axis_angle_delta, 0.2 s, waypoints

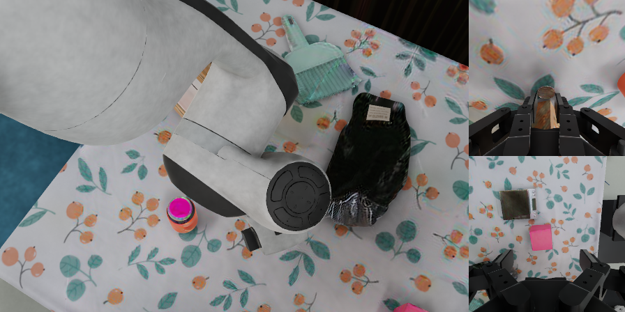R 321 -254 299, -2 3 -100, -100 3 3, 85. L 429 136 23, 27 34 -90, -78 62 0, 23. Camera 171 -4 779, 35 21 -91, 50 -87 -1

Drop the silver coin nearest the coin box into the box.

left position: -1.4 -1.8 0.7; rotation: 0.22 0.22 -0.95 1.0; gripper: 0.1
